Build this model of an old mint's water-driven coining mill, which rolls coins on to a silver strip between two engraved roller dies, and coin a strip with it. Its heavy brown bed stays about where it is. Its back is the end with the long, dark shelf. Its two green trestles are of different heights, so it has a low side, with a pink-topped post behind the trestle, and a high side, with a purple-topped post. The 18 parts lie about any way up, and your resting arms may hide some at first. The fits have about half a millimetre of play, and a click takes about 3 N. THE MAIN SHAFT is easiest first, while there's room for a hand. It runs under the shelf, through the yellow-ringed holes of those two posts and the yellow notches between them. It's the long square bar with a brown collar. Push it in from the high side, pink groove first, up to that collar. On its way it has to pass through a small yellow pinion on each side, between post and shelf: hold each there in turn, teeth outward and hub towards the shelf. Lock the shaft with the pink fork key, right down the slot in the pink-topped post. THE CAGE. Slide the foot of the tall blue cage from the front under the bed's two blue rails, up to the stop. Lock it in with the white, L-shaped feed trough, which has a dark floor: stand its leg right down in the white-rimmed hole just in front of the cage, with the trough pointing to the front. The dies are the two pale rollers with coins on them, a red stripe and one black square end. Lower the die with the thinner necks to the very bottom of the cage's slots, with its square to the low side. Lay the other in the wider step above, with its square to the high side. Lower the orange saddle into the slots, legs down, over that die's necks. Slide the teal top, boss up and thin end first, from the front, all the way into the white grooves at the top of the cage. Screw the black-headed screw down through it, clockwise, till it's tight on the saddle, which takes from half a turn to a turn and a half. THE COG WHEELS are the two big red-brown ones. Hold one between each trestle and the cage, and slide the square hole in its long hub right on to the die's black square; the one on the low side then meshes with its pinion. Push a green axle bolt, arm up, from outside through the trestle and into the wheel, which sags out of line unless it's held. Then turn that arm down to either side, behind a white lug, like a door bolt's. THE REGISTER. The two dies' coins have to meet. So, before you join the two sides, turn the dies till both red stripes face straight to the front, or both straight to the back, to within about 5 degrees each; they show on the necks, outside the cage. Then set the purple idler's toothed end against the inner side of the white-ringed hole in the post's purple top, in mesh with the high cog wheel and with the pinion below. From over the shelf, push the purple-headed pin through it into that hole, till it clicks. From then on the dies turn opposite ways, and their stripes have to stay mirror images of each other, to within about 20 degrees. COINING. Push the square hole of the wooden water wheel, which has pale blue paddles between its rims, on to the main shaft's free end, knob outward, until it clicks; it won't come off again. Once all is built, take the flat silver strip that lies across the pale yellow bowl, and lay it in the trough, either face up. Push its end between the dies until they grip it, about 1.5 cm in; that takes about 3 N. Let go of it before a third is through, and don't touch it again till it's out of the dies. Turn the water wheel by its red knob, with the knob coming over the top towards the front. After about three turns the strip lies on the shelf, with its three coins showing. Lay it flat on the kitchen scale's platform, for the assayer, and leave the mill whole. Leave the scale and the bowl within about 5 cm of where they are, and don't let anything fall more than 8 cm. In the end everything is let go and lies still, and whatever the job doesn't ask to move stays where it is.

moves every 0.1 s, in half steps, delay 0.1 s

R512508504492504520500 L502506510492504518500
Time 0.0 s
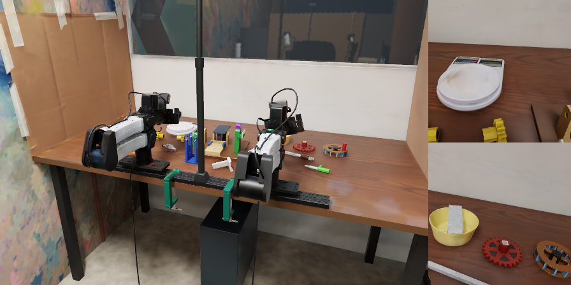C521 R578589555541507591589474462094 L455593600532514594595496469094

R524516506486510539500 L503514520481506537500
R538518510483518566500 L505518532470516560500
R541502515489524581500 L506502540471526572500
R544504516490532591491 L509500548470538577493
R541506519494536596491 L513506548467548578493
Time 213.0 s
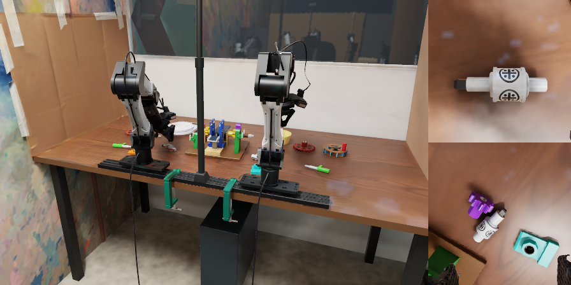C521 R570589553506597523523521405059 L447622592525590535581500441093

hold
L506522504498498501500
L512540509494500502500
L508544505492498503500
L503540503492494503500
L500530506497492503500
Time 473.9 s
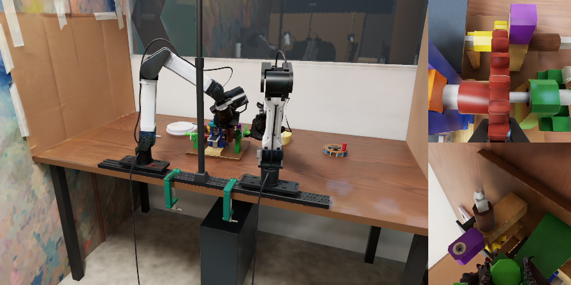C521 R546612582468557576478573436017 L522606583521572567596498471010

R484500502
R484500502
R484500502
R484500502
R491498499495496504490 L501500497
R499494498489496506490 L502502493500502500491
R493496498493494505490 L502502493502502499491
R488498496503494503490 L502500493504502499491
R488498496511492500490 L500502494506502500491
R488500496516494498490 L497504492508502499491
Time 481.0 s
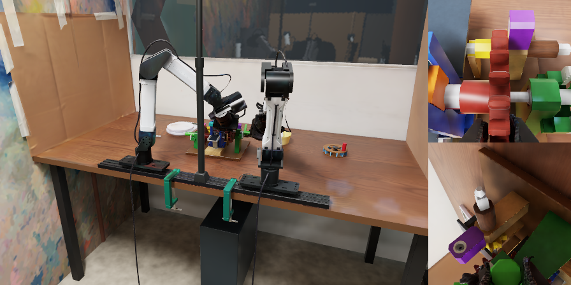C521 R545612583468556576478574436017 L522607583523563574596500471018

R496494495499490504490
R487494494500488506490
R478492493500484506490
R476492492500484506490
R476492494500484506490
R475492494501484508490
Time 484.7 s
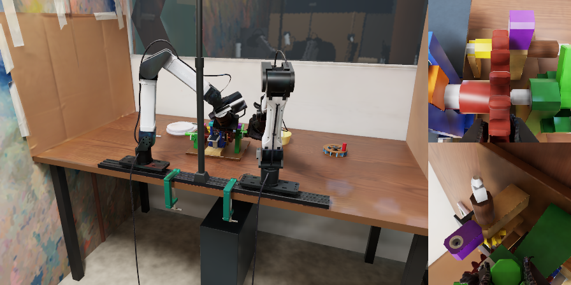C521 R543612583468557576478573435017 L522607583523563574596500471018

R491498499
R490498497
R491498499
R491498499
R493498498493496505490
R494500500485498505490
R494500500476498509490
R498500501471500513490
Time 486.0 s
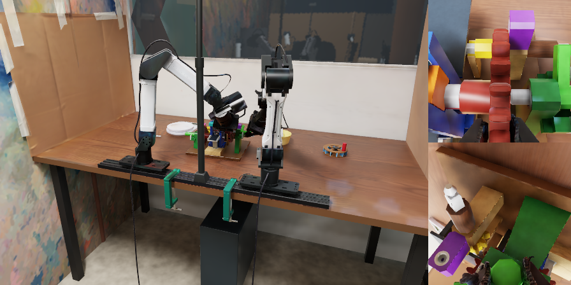C521 R542612583462574555473548416017 L522607583523563574596500471018

R497500499468500516490
R498500501469500515490
R497500499469500515490
R497500499468498516490
R497498499468498516490
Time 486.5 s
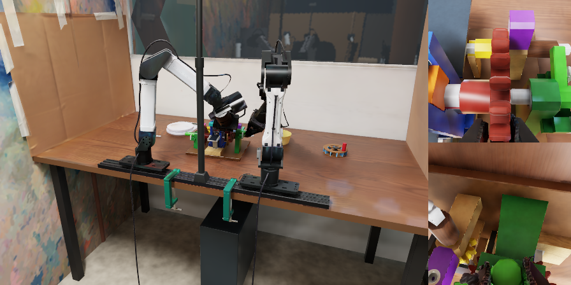C521 R542612583456583535470523407017 L522607583523563574596500471018

R498498501473498514490
R499498503477498513490
R499498503483500511490
R499498503487500511490
R498498501495500508490
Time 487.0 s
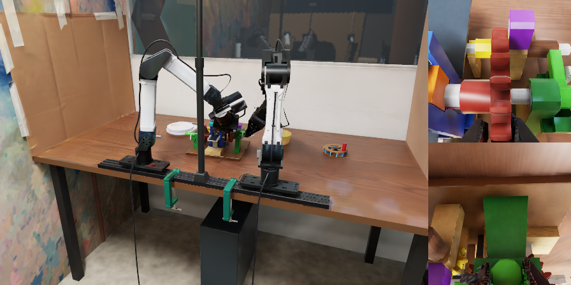C521 R542612582451585518469502405017 L522607583523563574596500471018

R499498503498500507490
hold
hold
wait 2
R498498501500500506515 L500500500500500500491
R498498501500500506515 L500500500500500500491
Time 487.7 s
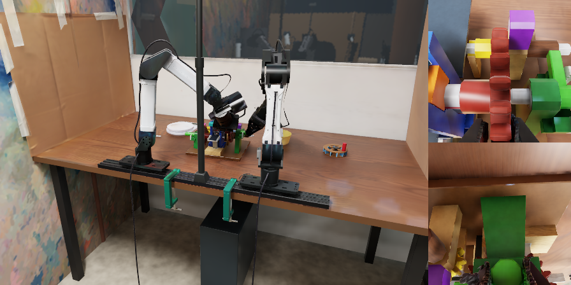C521 R542612582450585516469500405018 L522607583523563574596500471015

R500500500499500504512
R522506501499504492500
R522506501499504492500
R520506501499502492500
R530488500502502493500 L500500500500500500490
R539468501504502492500 L500500500500500500490
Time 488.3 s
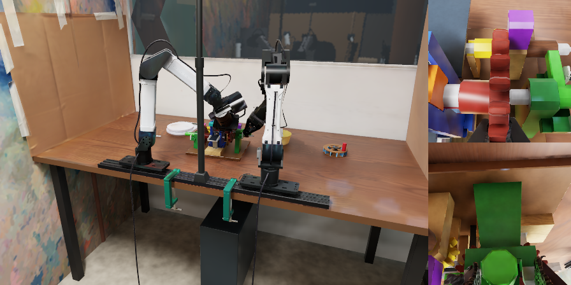C521 R539611582445582515471498404031 L522607583523563574596499470010

R552448496504504492500 L497504499503500501491
R555432493505504492500 L497508497506500500491
R543448495507502491500 L497508497507500502491
R538456495512494485500 L495508498507500502491
R538462488510488481500 L495510498509500501491
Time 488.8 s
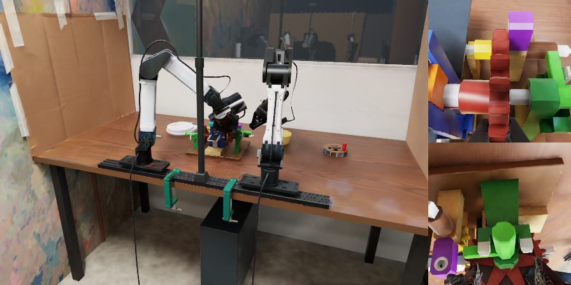C521 R546603581445582514469496405031 L522607583524560576596499471010

R543470489515480476500 L495510498511500500491
R546480492517472470500 L495510498513500502491
R542492491516462469500 L495510498513502502491
R540498492516456467500 L495510498514502503491
R540508492514454467500 L495510498513502506491
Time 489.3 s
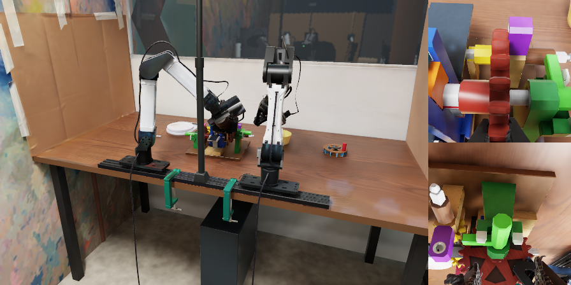C521 R550599580450586512485505401031 L522607582526554580596497471010

R539518490511452466500 L495510498513502506491
R539522490507450468500 L496508499514500503491
R541520489507450468500 L498504501513500502491
R540518492506450470506 L498502501510500503491
R538518488504448471506 L498502501506502506491
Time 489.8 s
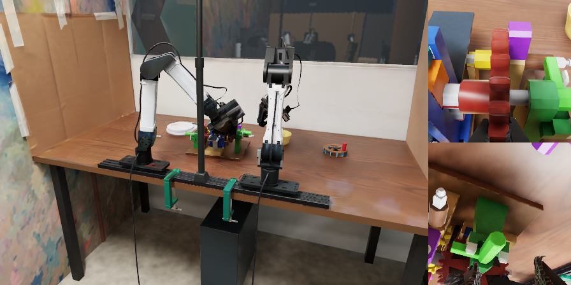C521 R555600580458591506514513402032 L522608582527547584596496471010

R537518491504446471500 L498502501504502505491
R535518490504446471500 L498502501504502505491
R533516490503444473500 L498502501504500505491
R533516490501444474500 L498502501502500506491
R535516492499444475500
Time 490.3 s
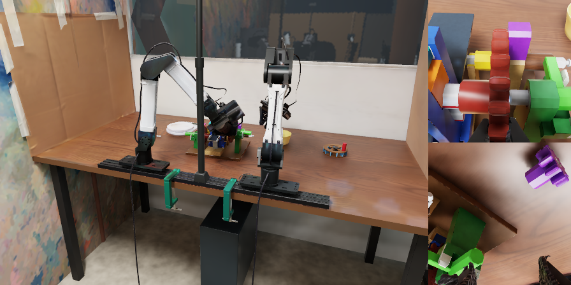C521 R559603579467594498545513412036 L522608582527546585596497471010

R535516490499444475500
R533514490500444477500
R533514490498444477500
R533516490496444478500
R532522488494442479500
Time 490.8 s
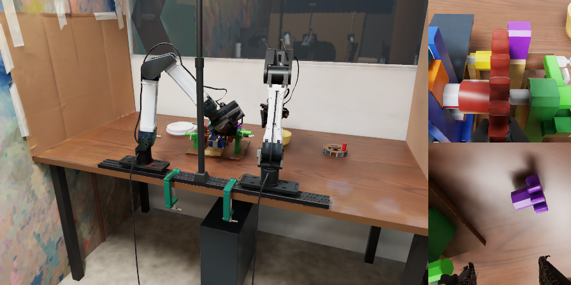C521 R562606578477597490572510431036 L522608582527545585596499471010

R531528487495446481500
R528530488496454482500
R525530487496462482500
R519532482493472486500
R515534477491480486500
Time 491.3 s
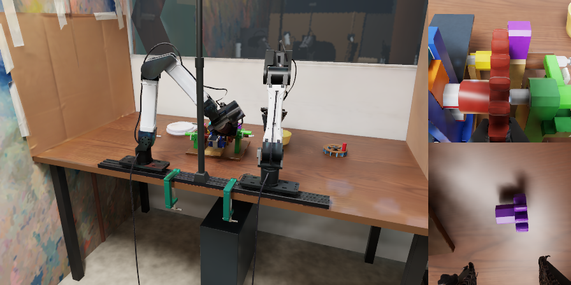C521 R565609578485598485588506453036 L522608582526545585596500471010

R513534478491486488500
R511532477491490488500
R511532477491492488500
R511528477491492488500
R510522480492494490500
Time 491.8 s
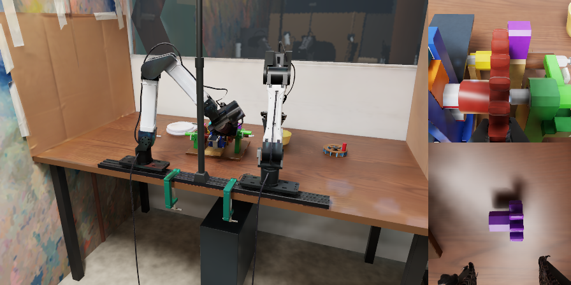C521 R566613577488598484591505458036 L522608582526546585596500471010

R510518481492496490500
R510516481492496490500
R510516481492496490500
R510516481492496490500
R508512487493498492500
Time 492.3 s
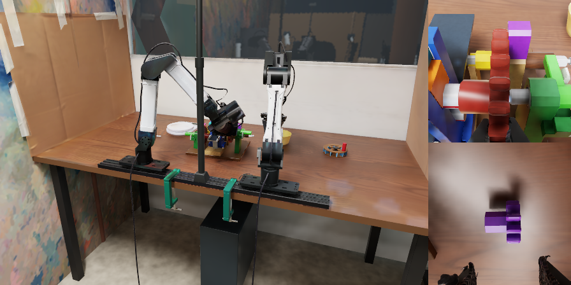C521 R566614576489598483591503460036 L522608582526546585596500471010

R505506492496498495500
R505504496
hold
hold
hold
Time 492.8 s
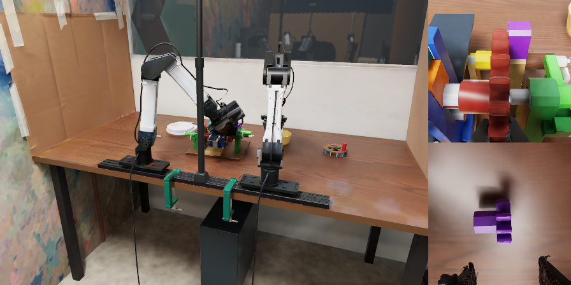C521 R567616575492598480592499461036 L522608582526546585596500471010

hold
L500500500500500500514
L500500500500500500513
L500498500500500500510
hold
hold
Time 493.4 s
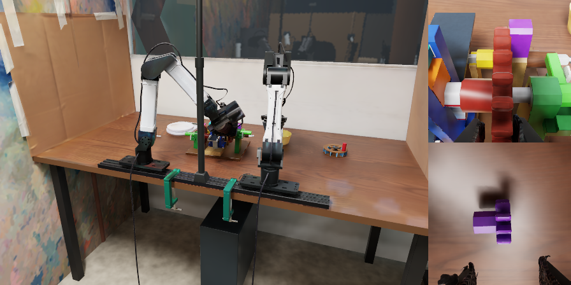C521 R567616575492598480592499461036 L521608582526546585596500471022

hold
L498484484501502497500
L496472465501502496500
L487462445500502494500
L482446438500500487500
L461446463485498482500
L443454489472498480500
